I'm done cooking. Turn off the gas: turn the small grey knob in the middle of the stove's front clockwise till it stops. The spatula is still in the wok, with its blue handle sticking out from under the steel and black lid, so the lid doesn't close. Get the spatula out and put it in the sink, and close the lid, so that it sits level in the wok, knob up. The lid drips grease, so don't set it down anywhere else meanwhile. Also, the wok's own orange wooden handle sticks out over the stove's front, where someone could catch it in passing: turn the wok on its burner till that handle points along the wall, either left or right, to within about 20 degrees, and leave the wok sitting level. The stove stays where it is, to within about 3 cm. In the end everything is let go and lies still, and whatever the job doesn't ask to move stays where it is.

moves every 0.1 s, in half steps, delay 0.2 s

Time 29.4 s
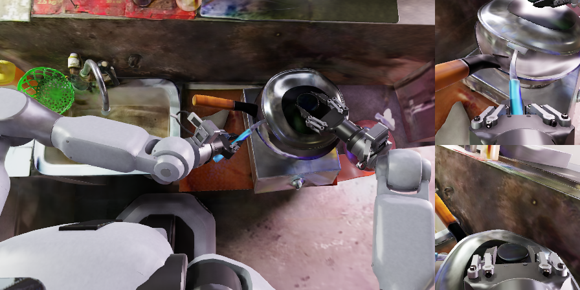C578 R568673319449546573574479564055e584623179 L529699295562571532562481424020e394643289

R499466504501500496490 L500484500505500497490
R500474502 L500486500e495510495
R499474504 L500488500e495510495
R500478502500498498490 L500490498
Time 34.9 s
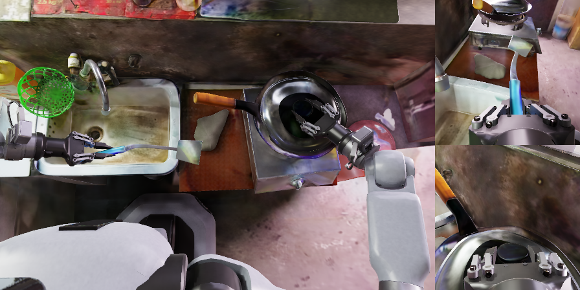C578 R570687320451549572572477565055e586621184 L433697282578562505520484403020e312614222

R501510496 L460532509501490504490
R503510494 L454540514503488505490
R503510494 L441550518503486506490
R503510494 L462534511501492504490
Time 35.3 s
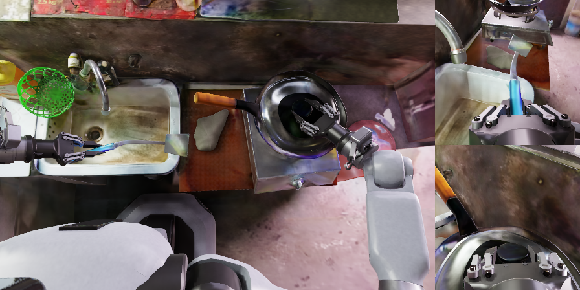C578 R570687320451549572572477565055e586621184 L424702285576564513527488404020e312614215

R503510494498500500528 L462534511501490504490
R503508496498500500528 L453542518503486506490
R502504498500500500523 L441554520503484508490
R498502498500500500507 L464534511501492504490
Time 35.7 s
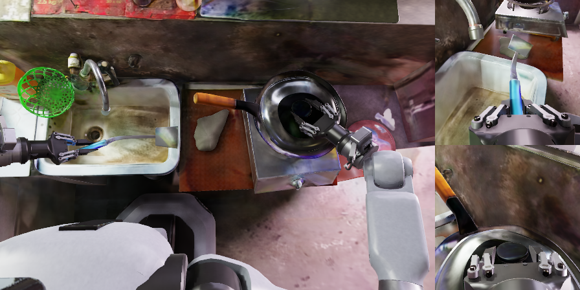C578 R570688320451549572573477565067e586621184 L415709289573566521534492406020e311613212

L464534509501492504490
L453542518505488505490
L441554520505484509490
L460538509501490506490
